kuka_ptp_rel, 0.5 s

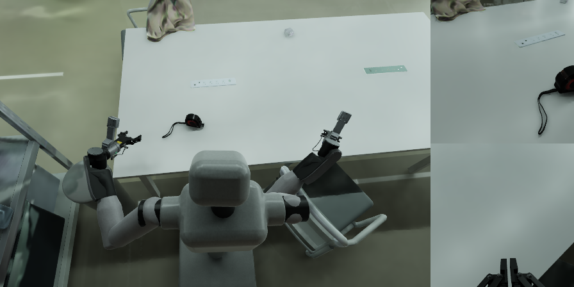R joints 19 4 46 -112 -49 68 46, 424 -574 198, 64 -48 -60, -59 -81 3, 3. L joints 10 39 -27 -98 -15 39 -51, 468 423 146, 76 -32 -57, -38 -93 1, 70. Camera -191 42 1243, 48 -3 -88, -3 -100 2

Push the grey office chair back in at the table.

R: PTP_REL {A1 18.97, A2 -2.65, A3 11.27, A4 2.63, A5 -14.00, A6 -0.88, A7 -15.44}
R: GRIP(2.9)
